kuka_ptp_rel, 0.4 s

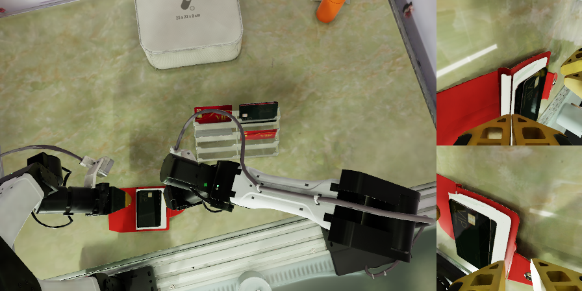R joints 61 114 68 -14 -17 63, 173 116 34, -5 56 -83, 4 -83 -56, 18. L joints 10 103 45 -58 42 32, 194 231 33, -18 -72 -67, -9 -67 74, 0. Camera 144 17 808, 16 -4 -99, -23 -97 0

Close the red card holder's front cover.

R: PTP_REL {A1 0.13, A2 0.09, A3 0.07, A4 0.08, A5 0.07, A6 0.12}
R: GRIP(18.0)
L: PTP_REL {A1 0.01, A2 0.35, A3 -0.22, A4 1.32, A5 -1.45, A6 0.26}
